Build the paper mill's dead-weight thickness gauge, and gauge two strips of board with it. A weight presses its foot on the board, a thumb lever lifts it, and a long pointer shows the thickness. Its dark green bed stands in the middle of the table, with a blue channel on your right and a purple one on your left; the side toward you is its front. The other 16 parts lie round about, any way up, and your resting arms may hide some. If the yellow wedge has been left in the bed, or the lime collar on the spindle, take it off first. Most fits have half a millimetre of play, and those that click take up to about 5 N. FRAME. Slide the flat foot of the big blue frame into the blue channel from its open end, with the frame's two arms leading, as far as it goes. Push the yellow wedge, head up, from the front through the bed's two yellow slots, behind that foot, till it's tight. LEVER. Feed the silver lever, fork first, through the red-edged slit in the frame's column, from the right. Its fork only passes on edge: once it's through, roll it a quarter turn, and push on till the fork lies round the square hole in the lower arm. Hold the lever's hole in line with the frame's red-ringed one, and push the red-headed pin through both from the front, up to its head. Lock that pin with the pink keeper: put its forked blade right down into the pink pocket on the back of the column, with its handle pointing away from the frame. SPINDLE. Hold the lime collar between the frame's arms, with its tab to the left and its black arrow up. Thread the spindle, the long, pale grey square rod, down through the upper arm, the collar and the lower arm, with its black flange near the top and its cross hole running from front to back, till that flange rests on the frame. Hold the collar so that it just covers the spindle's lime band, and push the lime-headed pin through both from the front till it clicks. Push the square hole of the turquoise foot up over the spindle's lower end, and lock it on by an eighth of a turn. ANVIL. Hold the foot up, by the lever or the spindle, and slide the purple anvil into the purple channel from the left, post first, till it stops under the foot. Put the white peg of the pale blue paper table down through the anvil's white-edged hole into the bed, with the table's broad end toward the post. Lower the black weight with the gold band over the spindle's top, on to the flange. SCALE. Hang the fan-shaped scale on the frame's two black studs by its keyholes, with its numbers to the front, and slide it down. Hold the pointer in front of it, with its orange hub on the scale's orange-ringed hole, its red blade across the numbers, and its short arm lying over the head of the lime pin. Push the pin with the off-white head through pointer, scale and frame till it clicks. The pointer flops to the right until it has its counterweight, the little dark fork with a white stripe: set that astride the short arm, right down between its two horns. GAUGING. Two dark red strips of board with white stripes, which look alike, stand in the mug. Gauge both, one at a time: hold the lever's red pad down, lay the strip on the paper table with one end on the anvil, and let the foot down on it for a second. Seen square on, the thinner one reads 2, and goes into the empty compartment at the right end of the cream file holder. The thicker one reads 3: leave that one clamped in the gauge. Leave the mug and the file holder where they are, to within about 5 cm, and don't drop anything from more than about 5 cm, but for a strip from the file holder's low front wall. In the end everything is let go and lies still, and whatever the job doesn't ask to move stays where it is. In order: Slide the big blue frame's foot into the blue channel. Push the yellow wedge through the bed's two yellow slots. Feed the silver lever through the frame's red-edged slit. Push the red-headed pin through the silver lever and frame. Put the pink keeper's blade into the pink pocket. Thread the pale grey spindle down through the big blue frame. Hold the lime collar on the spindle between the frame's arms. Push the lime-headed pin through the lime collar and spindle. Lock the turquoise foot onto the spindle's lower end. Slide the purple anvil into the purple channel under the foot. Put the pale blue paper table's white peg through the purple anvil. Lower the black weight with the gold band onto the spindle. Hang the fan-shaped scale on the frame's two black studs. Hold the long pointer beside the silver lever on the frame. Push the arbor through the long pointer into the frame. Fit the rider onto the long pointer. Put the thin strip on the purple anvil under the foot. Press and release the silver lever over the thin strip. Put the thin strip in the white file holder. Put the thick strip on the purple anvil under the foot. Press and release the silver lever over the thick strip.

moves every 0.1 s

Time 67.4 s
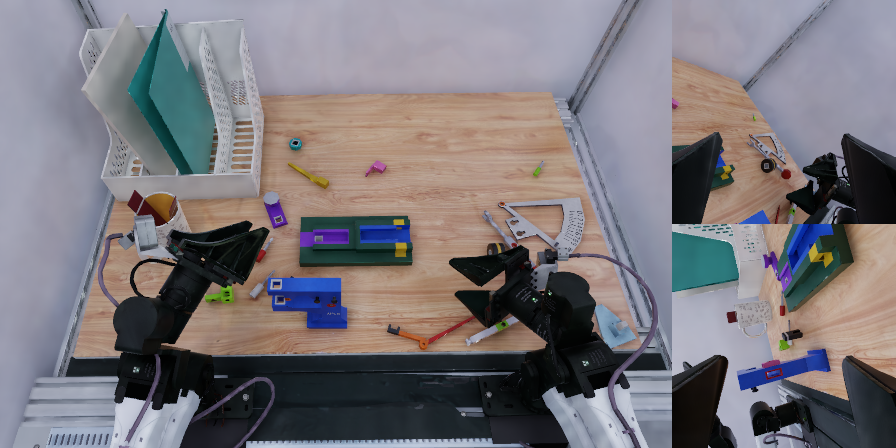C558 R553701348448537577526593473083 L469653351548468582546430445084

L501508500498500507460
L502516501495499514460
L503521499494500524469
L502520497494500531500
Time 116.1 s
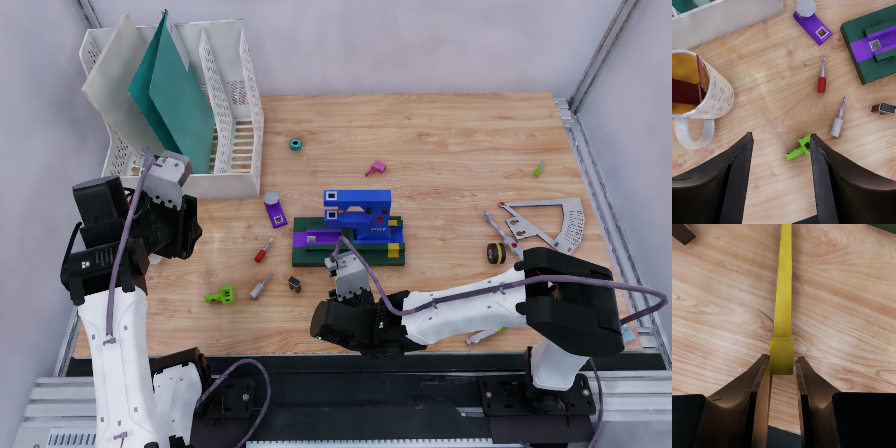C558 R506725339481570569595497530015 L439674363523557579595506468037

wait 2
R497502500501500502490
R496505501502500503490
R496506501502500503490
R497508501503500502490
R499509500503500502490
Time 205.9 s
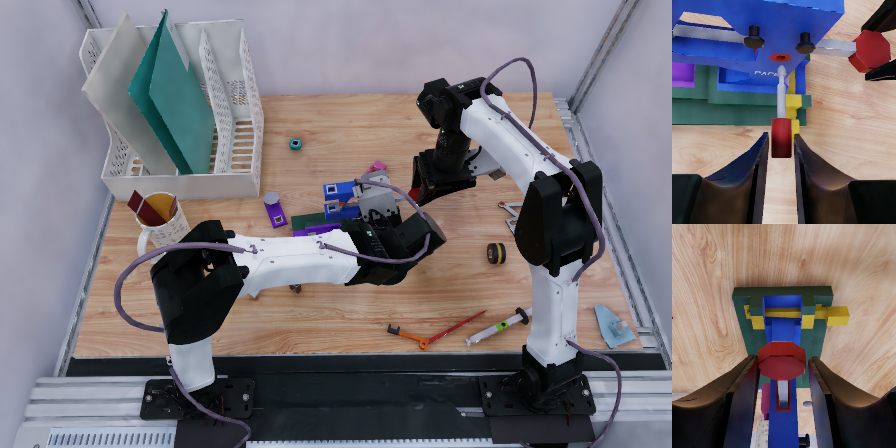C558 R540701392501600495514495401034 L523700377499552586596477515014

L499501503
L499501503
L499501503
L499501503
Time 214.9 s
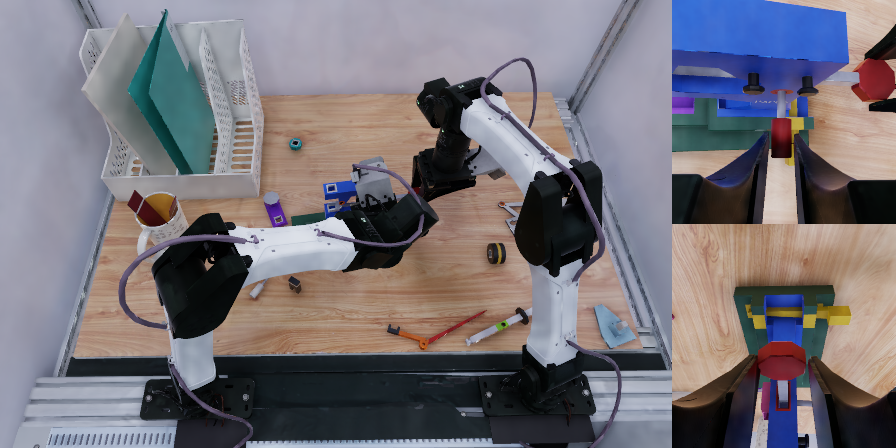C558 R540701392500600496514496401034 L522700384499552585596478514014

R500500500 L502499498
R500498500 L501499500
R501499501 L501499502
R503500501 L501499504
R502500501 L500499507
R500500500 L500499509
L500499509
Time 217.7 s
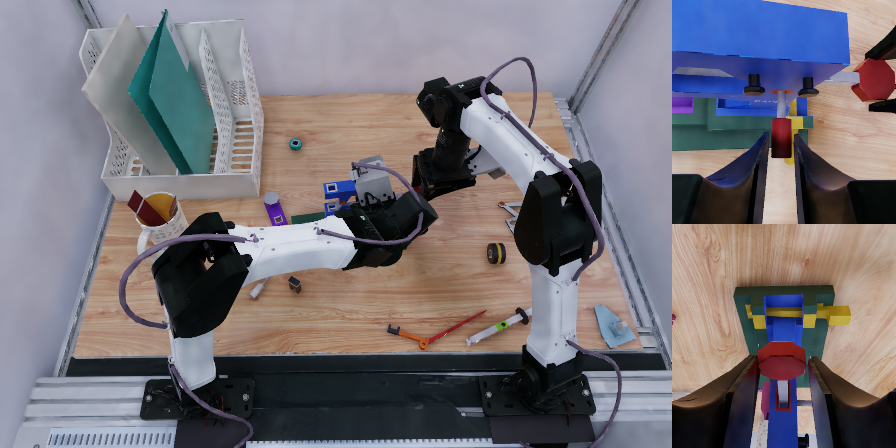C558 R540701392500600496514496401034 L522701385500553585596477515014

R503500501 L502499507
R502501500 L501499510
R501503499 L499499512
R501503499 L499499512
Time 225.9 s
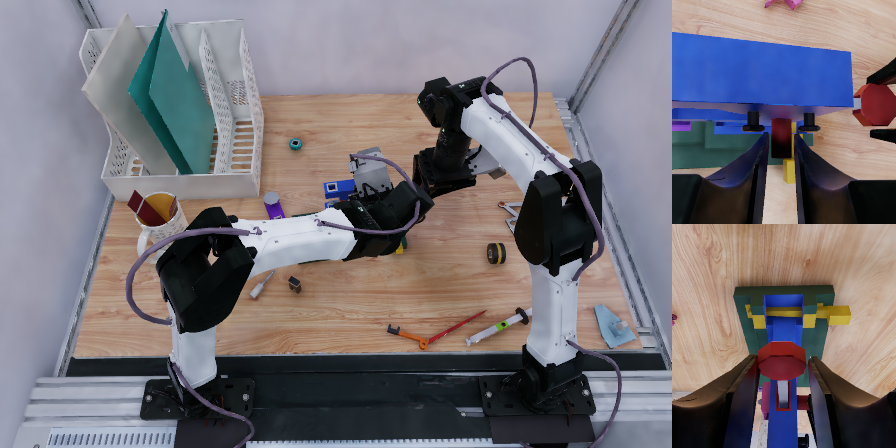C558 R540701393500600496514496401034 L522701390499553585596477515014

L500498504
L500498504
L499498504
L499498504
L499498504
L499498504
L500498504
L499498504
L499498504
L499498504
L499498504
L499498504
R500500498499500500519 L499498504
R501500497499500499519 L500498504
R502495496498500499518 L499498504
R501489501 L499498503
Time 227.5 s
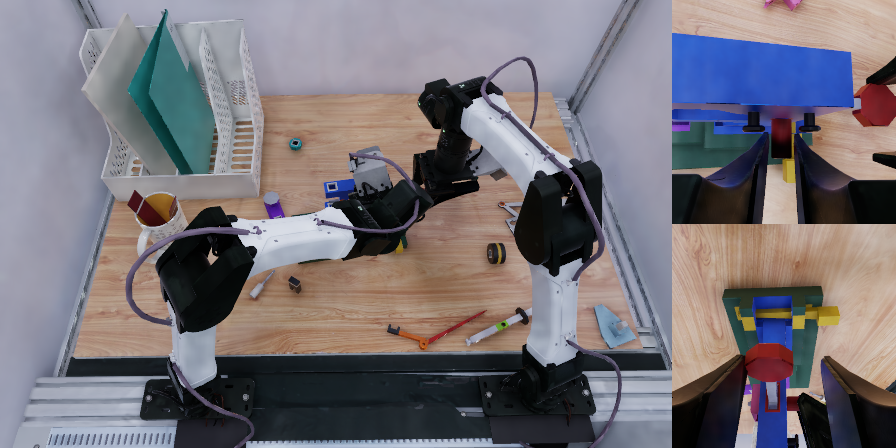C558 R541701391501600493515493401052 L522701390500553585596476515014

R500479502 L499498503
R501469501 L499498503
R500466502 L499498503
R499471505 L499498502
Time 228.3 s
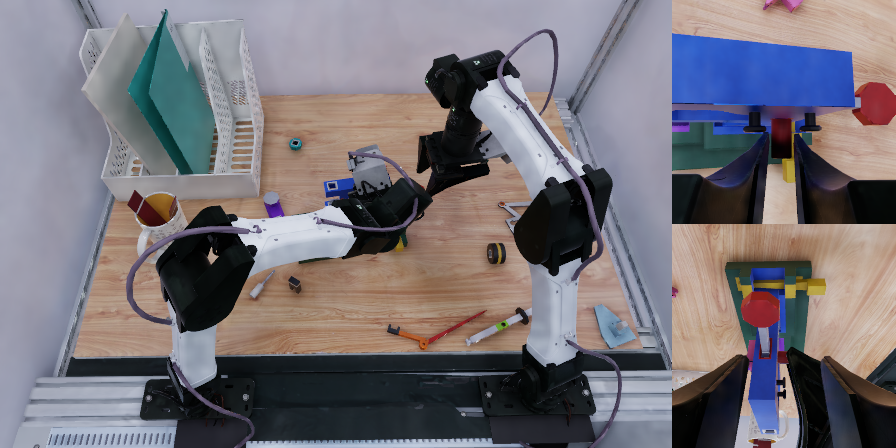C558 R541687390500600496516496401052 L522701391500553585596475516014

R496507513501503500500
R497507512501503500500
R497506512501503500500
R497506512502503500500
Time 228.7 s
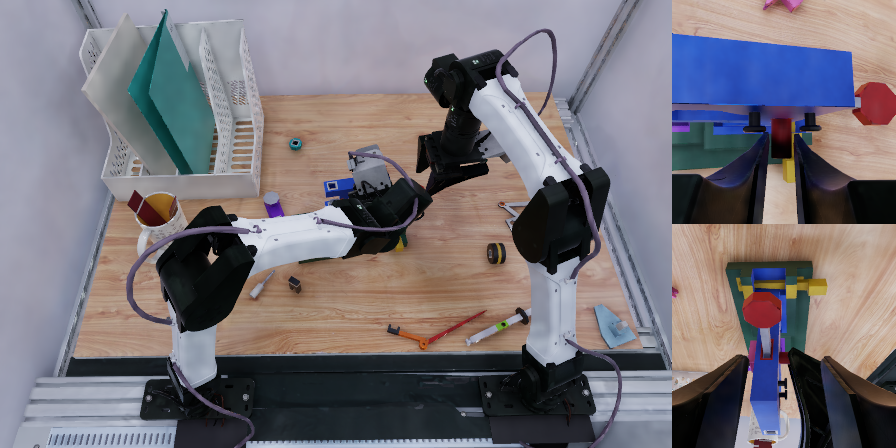C558 R541687390501600495516495401052 L522701391500553585596475516014

R497506511502503500500
R498503509502503500500
R498501508503502501500
R498500508503502501500
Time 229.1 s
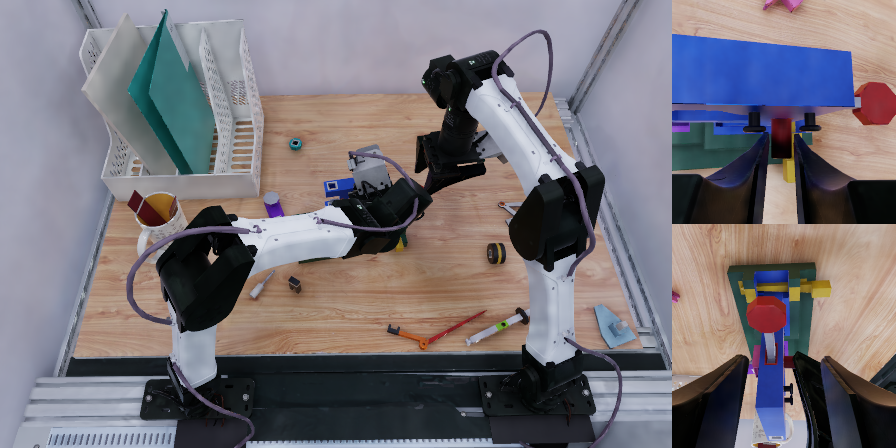C558 R541689391501600494515494401052 L522701391500553585596476516014

R498499507503501501500
R498499506
R498499506
R499499505
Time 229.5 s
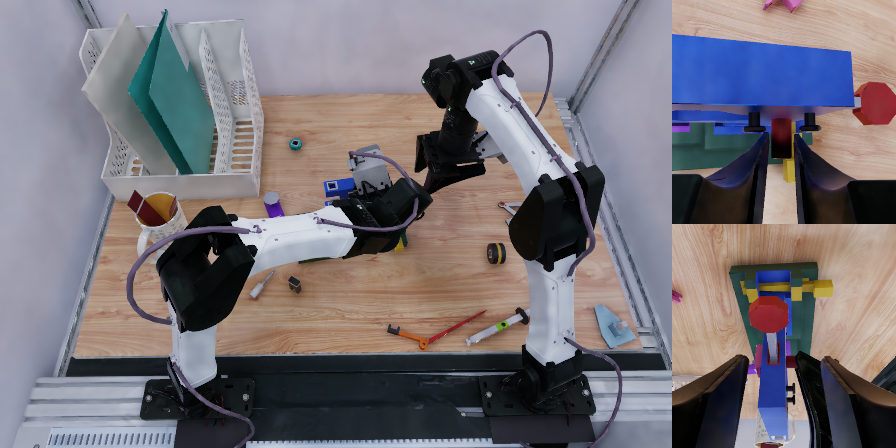C558 R541689392500600495514495401052 L522701391500553585596476515014

R499499504
R500500502
hold
hold
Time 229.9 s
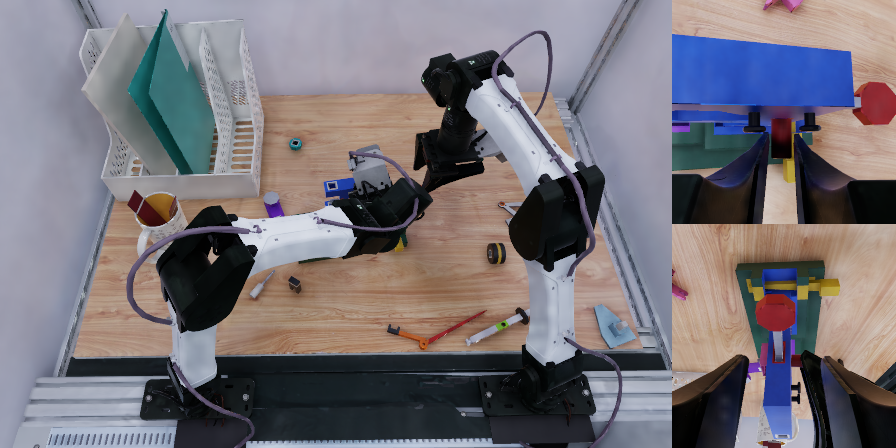C558 R540689393500600497514497401052 L522701391500553585596476515014

hold
R501500498
R501500498
R501500498
R501500498
R501500498
R501500498
L500500499
L501501499500500500490
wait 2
L501501499499501500519
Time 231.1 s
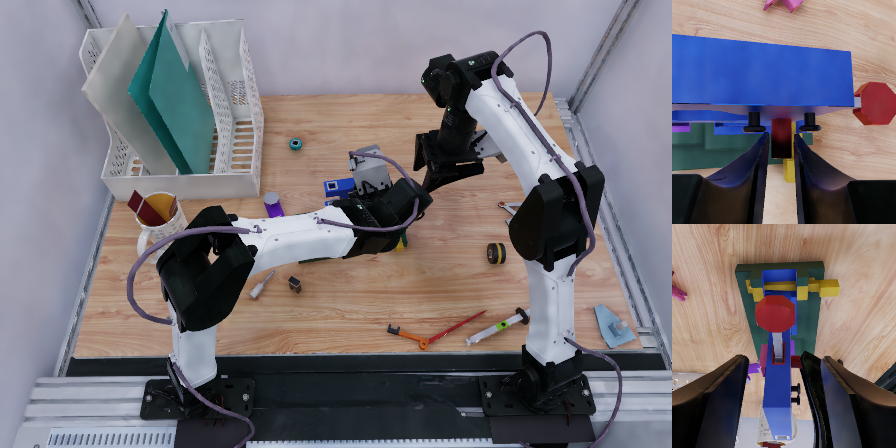C558 R540689393500600496514496401052 L522701391500553585596476516014

L501501499499501500519
L500501499499500500518
L502510494496503500500
L502512493496503500500
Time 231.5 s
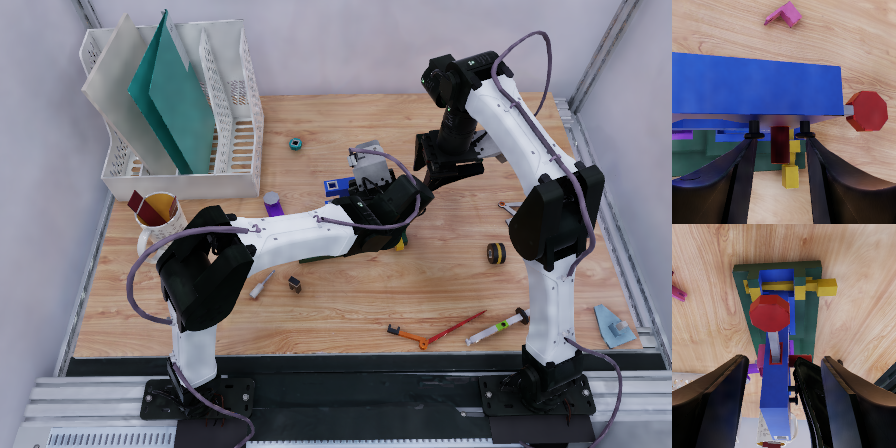C558 R540689393500600496514496401052 L521698393498550586596476517032

L502512493496503500500
L502511493496503500500
L502511493496503500500
L502511493496503500500
L501511494496503500500
L501510494496502501500
L500509494496502501500
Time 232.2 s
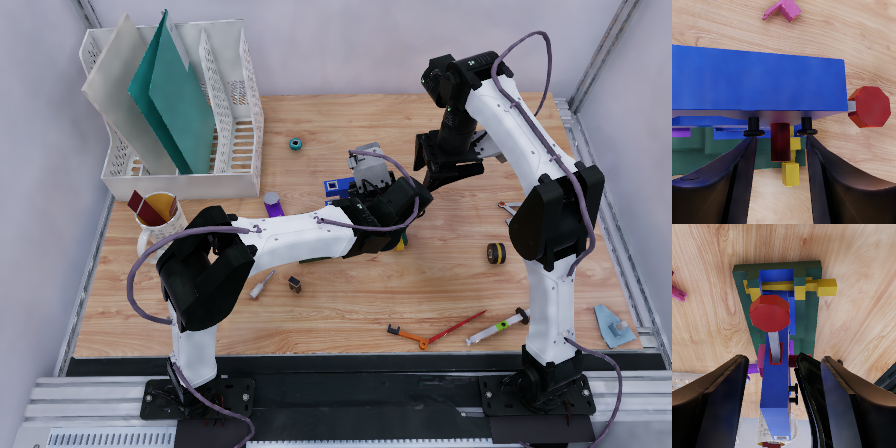C558 R540689393500600496514496401052 L522699392499551586596475516032

L500505496497501501500
L499505496
L498504497
L498503498
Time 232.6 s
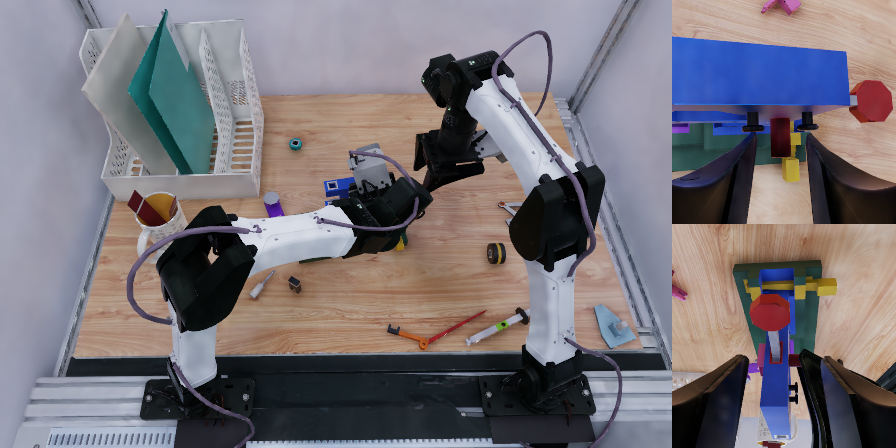C558 R540689392500600496514496401052 L522700391500553585596475515032

L499502499
hold
hold
hold
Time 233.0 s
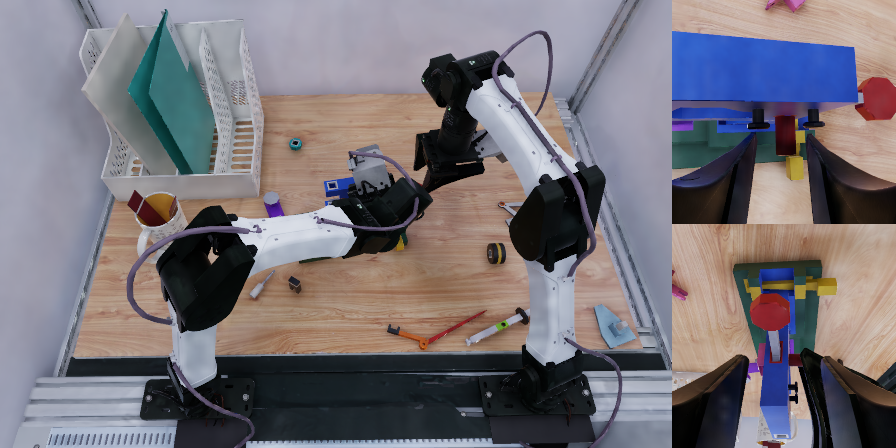C558 R540689392500600496514497401052 L521701391499554584596477516032

hold
hold
R502498500500489503460 L500500500
R504495499501479506460
R505495503502467510460 L500500491500500500500
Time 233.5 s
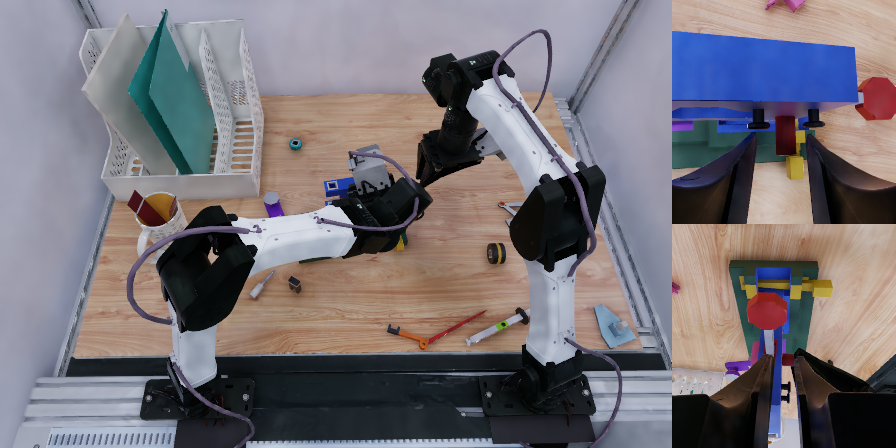C558 R541688392499600496524496403011 L521701391499554584596477516032

R505495506504460514485 L500499482499499501500
R505497513507451518492 L499497472
R502500519510445521500 L498492465
R497507525513441521500 L495489469499500502500
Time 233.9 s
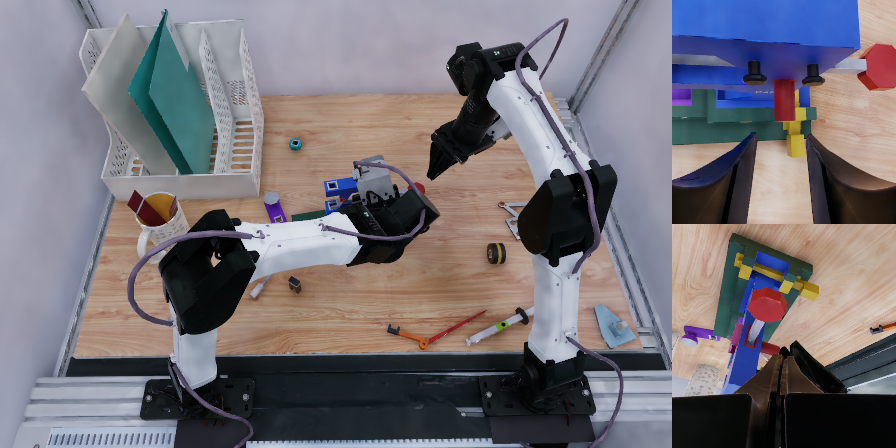C558 R546686394486599499559507420000 L523703384499556583596478515032

R494515528515440521500 L489486476499501502500
R488523530517441520500 L475485484496502505500
R484525533520443521500 L464486487493504508500
R472532537524445521500 L449486485489507510500
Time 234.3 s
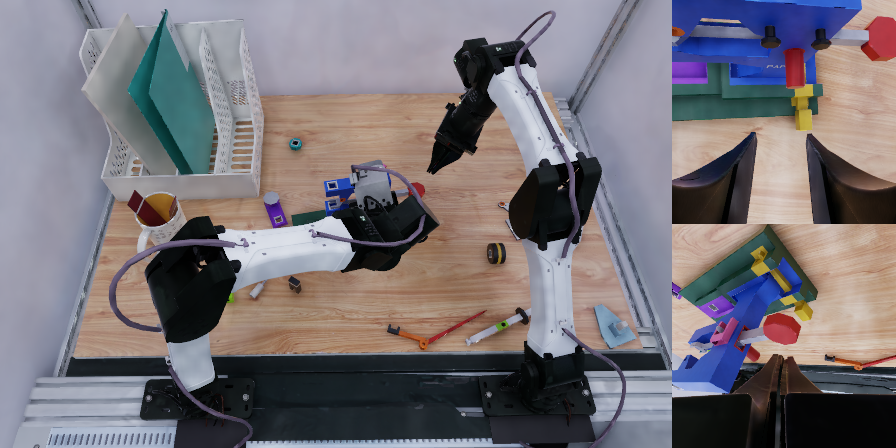C558 R547692402471596500588527461000 L519699378500560580597481514032

R463539540526447521500 L437485484485510512500
R453547538525455519500 L430483483485514511500
R441551536523461518500 L430481482486517510500
R435550527519469515500 L431484480489520509500
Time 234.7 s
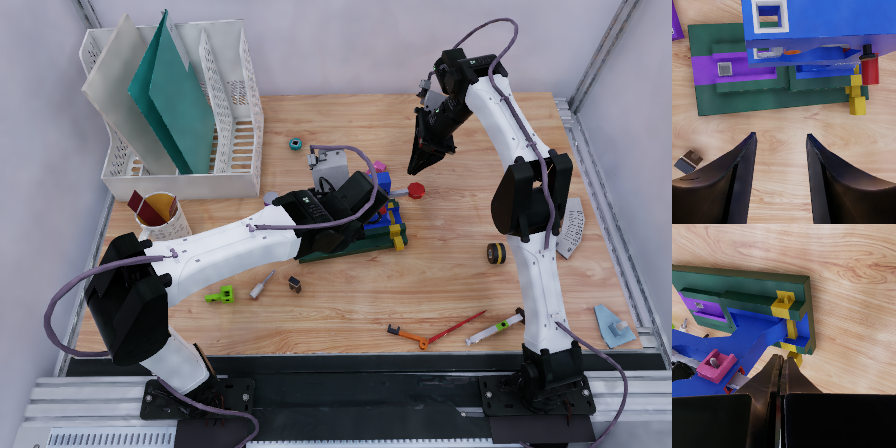C558 R537705411457590503590543504000 L499692375502569573599488509032

R434548521515475514500 L434486480491522508500
R443542517511483511500 L436488480494524508500
R451536514508488510500 L438487480496525507500
R465531511506492508500 L440486481500526506500
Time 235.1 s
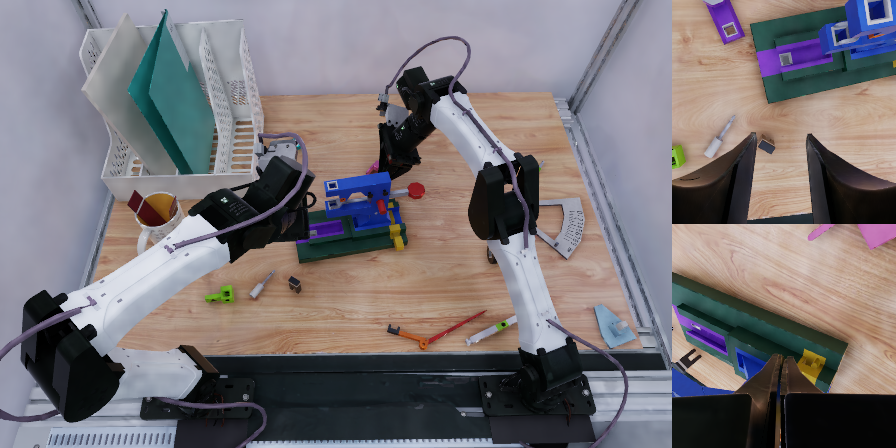C558 R523717413452588502586547523000 L478686371509572569599491496032

R475527509505495507500 L443486481503527506500
R483525506503496507500 L447488482506526506500
R488526502501497506500 L453488483507526506500
R489519501502497506500 L460490486509524506500
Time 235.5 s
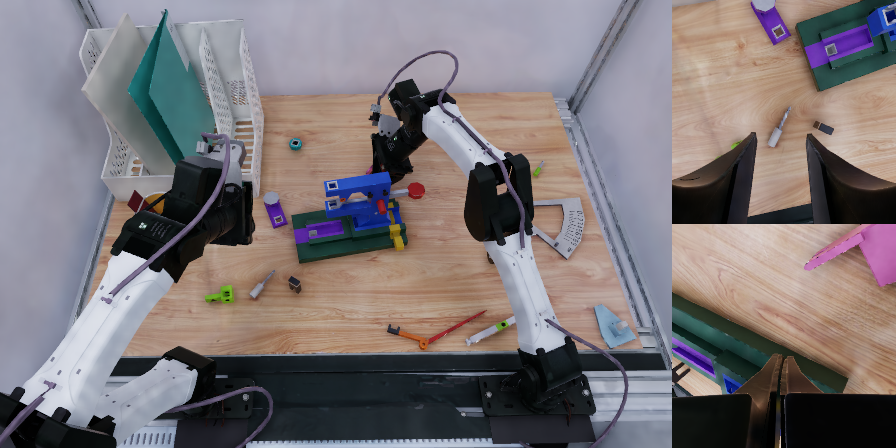C558 R521725413451587502585547524000 L458679367516567572598495483032

R489516501502497506500 L464491488510523506500
R489508500502497506500 L471494490510521506500
R489499501504497506500 L474494491510519505500
R489496500503497506500 L481495494509516505500
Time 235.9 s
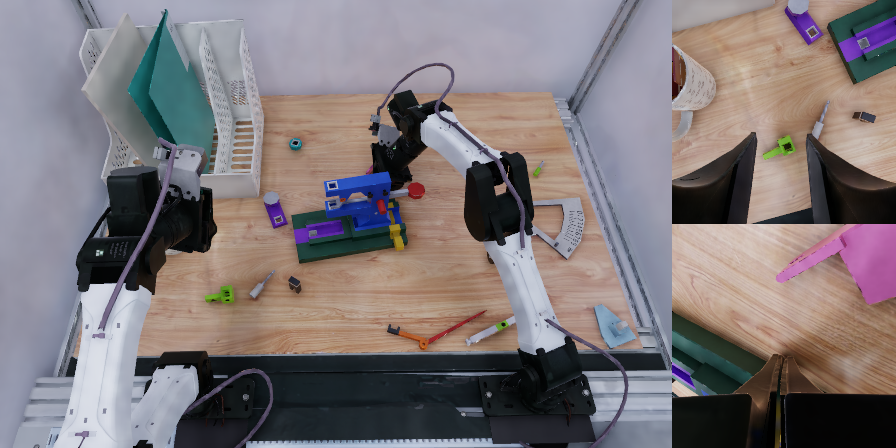C558 R521731412452588500585547523000 L444675364518561577597501477032

R490494497503497506500 L486496495507514504500
R489492499503497506500 L492498497505511503500
R489492499503497506500 L494498499504508502500
R489492501502497506500 L499498500504507501500
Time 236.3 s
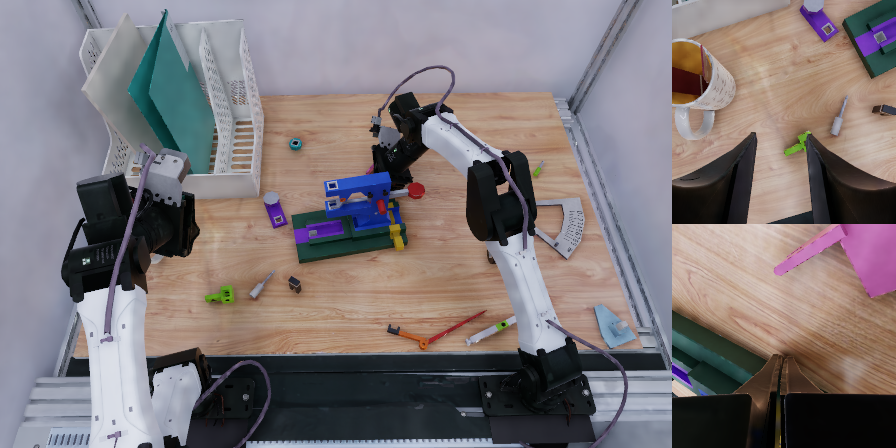C558 R521731411452587500585547523000 L438675363518559578596505474032

R489492501502497506500 L503498501503507500500
R489492501502497506500 L506498501503507500500
R489492501502497506500 L506499501502506500500
R490493501502498505500 L505499501502505500500
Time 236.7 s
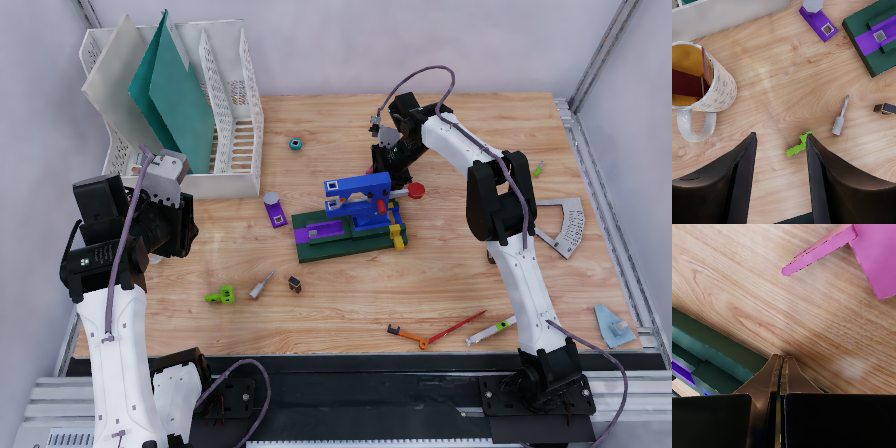C558 R520731411450586500584549524000 L438675363520559579596506472032

R492494501502498504500 L505499501502505500500
R495495502502499503500 L504499501502504500500
R498496502 L503499501502503500500
R500497502
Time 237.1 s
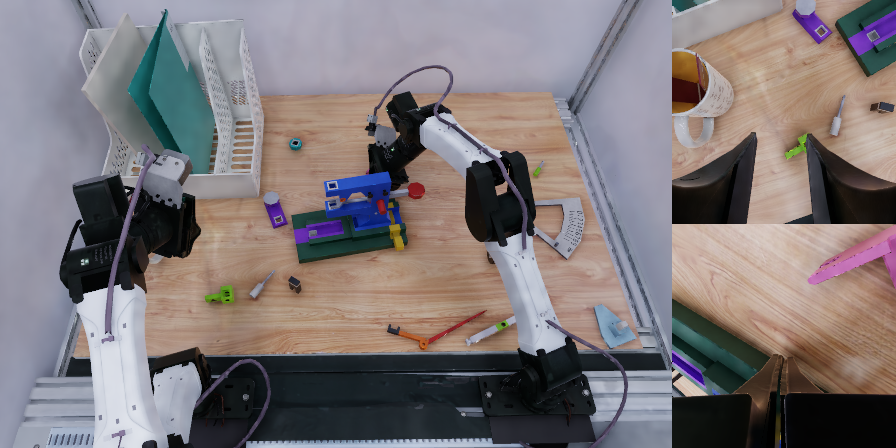C558 R518730411447585500582551526000 L439674363523558578595506468032

R501498501
R502499500
R502500500 L499500502
R502501500 L499499502
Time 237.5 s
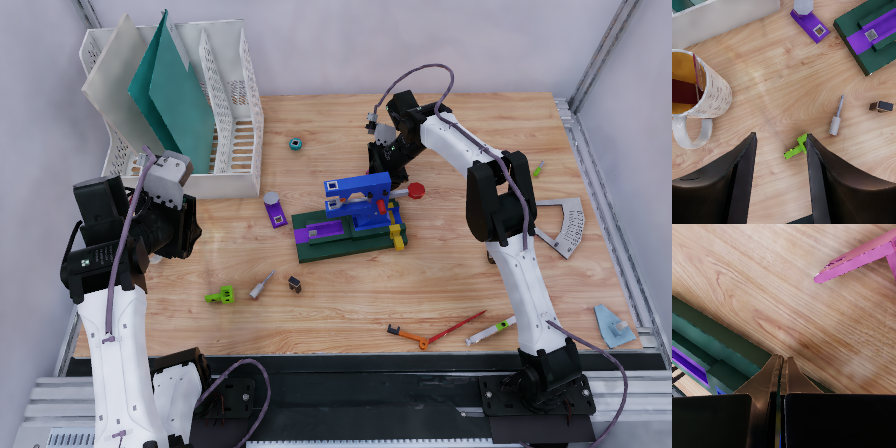C558 R518729411446584501581552527000 L440675363523558578594506468032

R502502500 L499499501
R502502500
R502502500
R502502500
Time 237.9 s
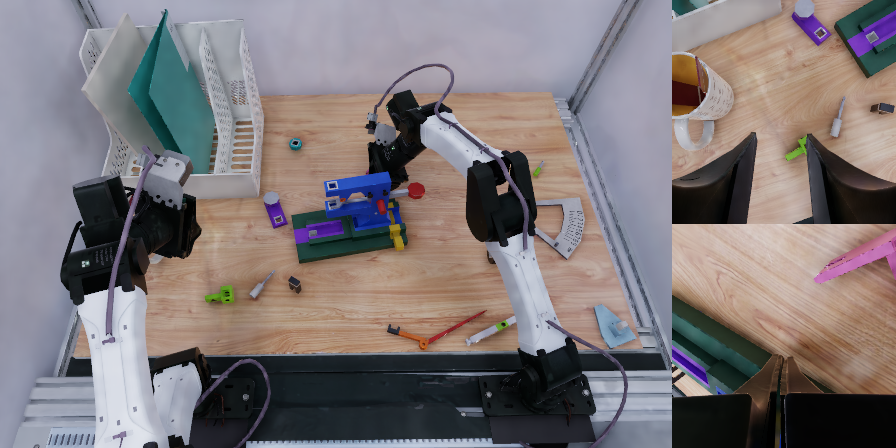C558 R518729411446584501581552527000 L440674363523557579594506468032

R502502500
R502502500
R502502499
R502502498
R502502497
R502501497
R501498498
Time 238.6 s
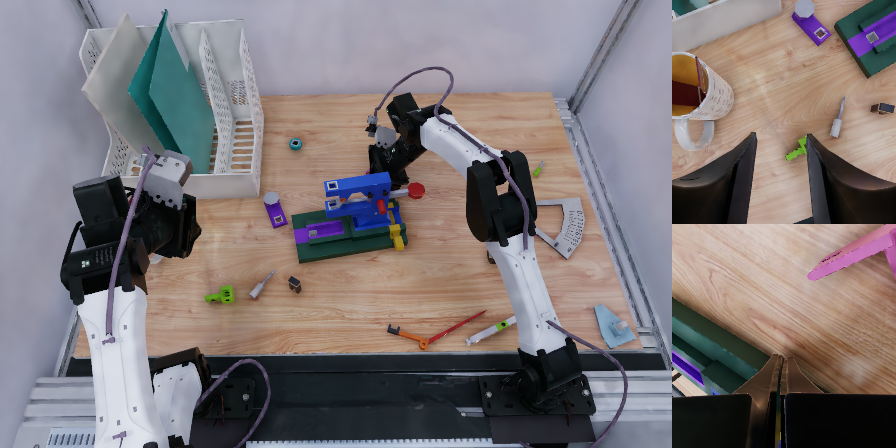C558 R518730410447585500582551526000 L440674363523557579594506468032

R501497497
R502497497
R503498496
R503498495
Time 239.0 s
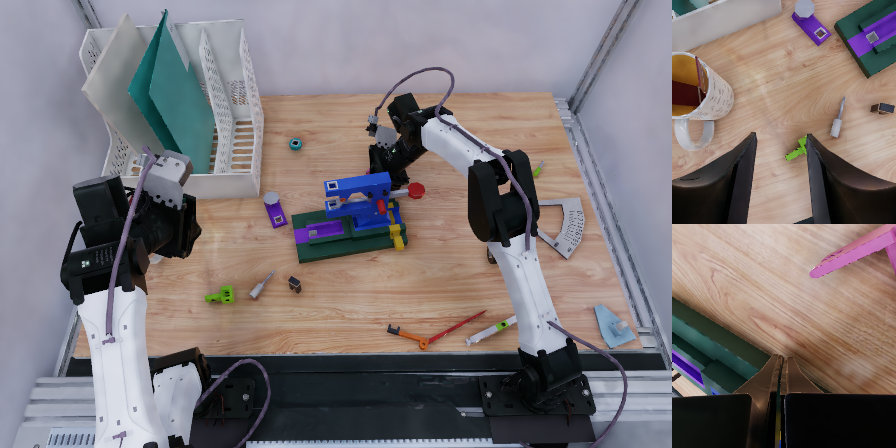C558 R518730410446584502581551527000 L440674363523557579594506468032

R504498494
R505498492
R505498491
R506499489
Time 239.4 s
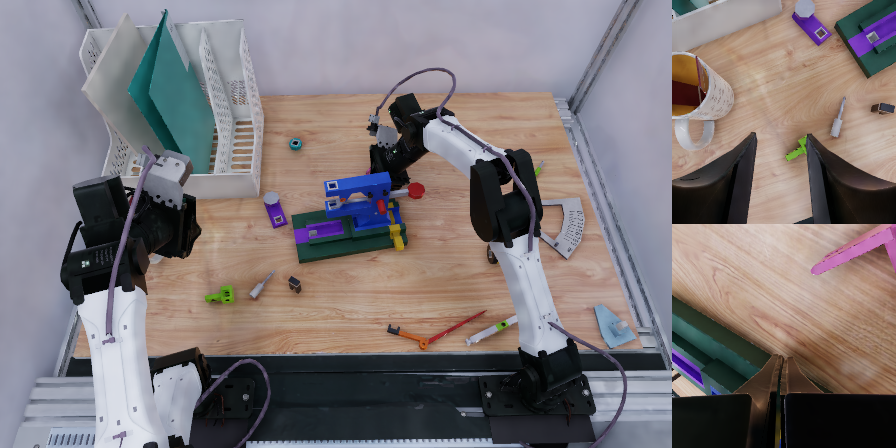C558 R519729410445584504581552528000 L439674363523557579594507468032

R506500488497500498500
R507501486497500498500
R507501485496500498500
R508502483495500498500
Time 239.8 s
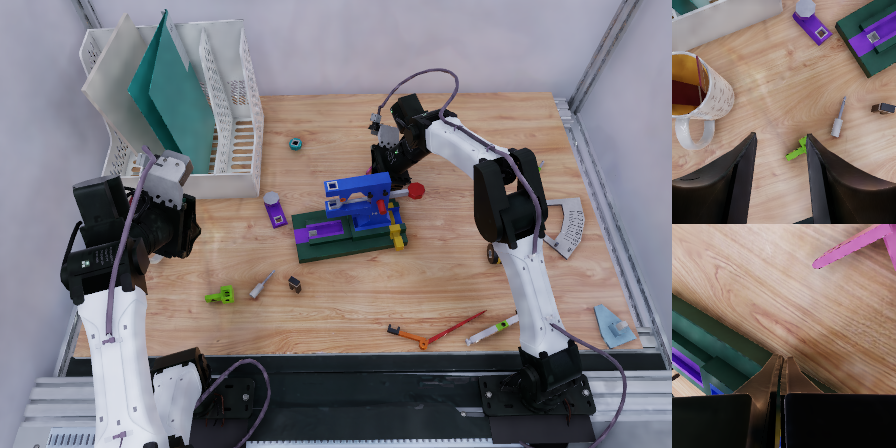C558 R519729410445583506581551529000 L439674363523557579594507468032

R508502482494500497500
R508504480493500497500
R509504478493500497500
R510505476492500497500
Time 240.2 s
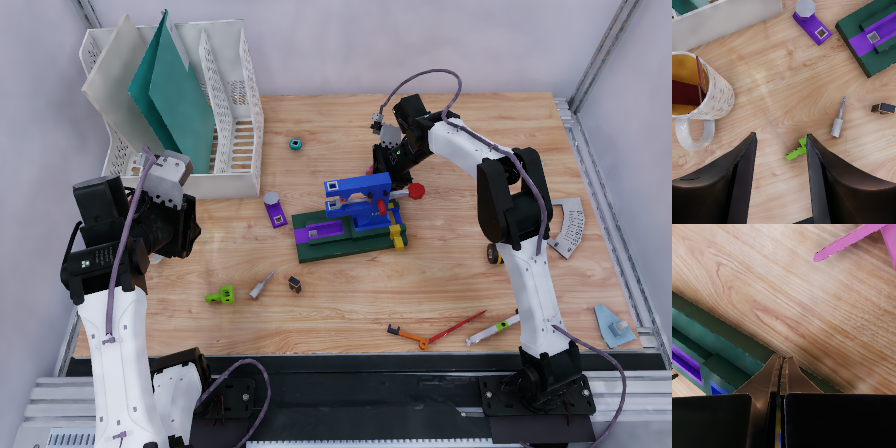C558 R520728410444583509580551530000 L439674363523557579594507468032

R510506474491500497500
R510506474491499497500
R510508473490499497500
R510508471490499497500
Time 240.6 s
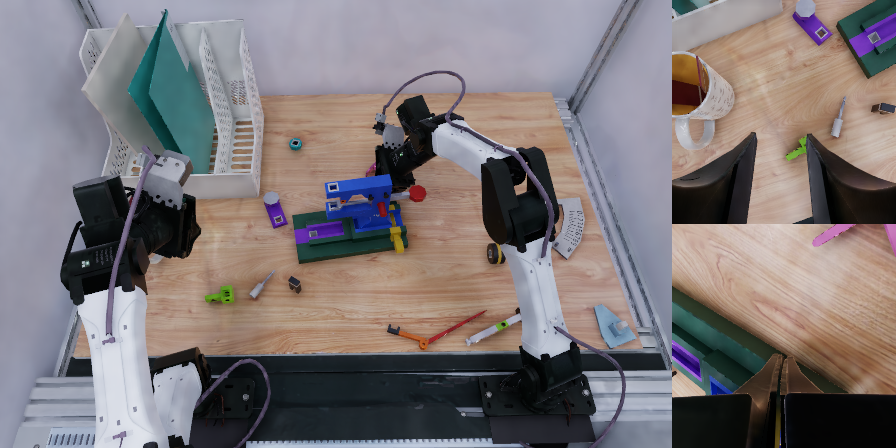C558 R521727409444582510580551531000 L439674363523557579594507468032

R511508470489499496500
R511509469489499496500
R511511468488499496500
R511511468488499496500
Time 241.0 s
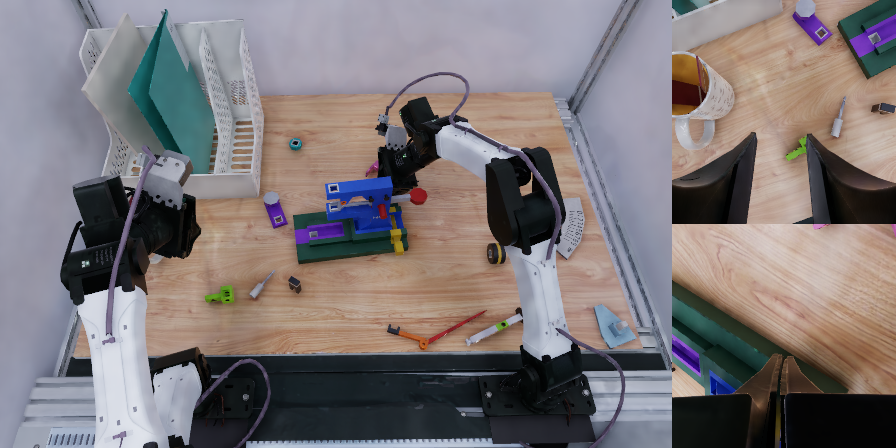C558 R522727408444582512580551531000 L439674363523557579594507468032

R511512467487499496500
R511513467487499496500
R511513466486499496500
R510515469487499496500
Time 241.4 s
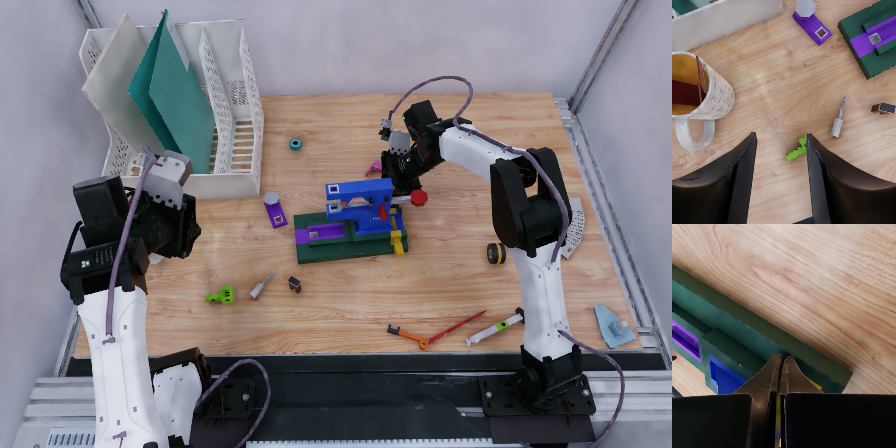C558 R524726403444583508581551529000 L439674363523557579594507468032

R507514478490499496500
R506514482492499496500
R506514483492499496500
R506514483492499496500
R506514483492499496500
R506514483492499496500
R506514483492499497500
R506513484492499497500
